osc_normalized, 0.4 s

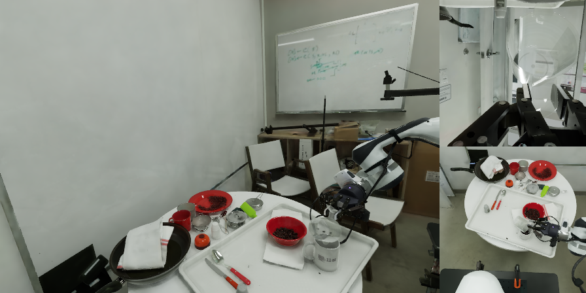R 448 -180 205, 34 93 -12, -94 35 0, 27. Camera 385 552 639, 55 -79 -26, -83 -55 -7

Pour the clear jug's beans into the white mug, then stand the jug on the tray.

[0.000, 0.000, 0.000, 0.000, 0.000, 0.000, 0.99]
